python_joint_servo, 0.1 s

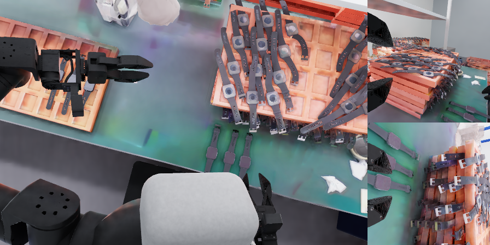R joints 62 -52 17 -129 -19 -15 -29, 212 -203 101, 85 23 -47, 26 -97 0, 38. L joints -46 82 -59 -97 -20 -53 1, 414 191 325, 30 -90 -30, -20 25 -95, 54. Camera 156 24 1122, 17 4 -98, 24 -97 0
right.servo_j([1.089, -0.916, 0.289, -2.250, -0.339, -0.264, -0.509])
right.gripper.move(0.038)
left.servo_j([-0.803, 1.437, -1.026, -1.697, -0.345, -0.930, 0.014])
left.gripper.move(0.054)

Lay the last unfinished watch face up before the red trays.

finish()
